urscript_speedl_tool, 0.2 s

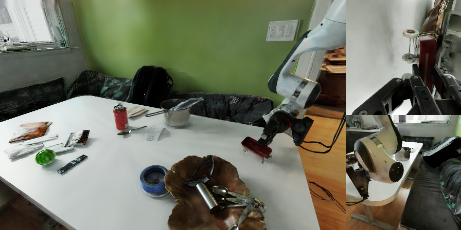R 324 384 524, -74 34 -58, -20 -94 -29, 23. Camera 439, -1 43 90, 100 3 0

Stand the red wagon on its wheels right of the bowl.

speedl(in_tool([0.003, -0.026, 0.001, 0.11, 0.02, 0.06]), a=5)
rq_move(150)
